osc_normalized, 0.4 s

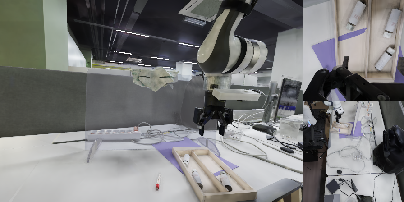R 381 -75 159, 0 -1 -100, 26 96 -1, 81. Camera 53 327 330, 91 -40 -12, -39 -92 5

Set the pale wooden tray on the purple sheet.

[-0.025, -0.002, 0.063, 0.006, -0.002, 0.002, -1.00]
